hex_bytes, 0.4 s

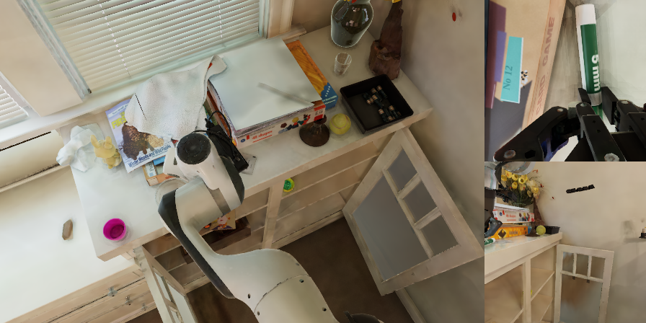R -108 960 419, -3 97 22, 57 20 -79, 20. Camera 979, 0 89 45, 100 1 0

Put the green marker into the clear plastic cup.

8037FF8037F78047F9FFF
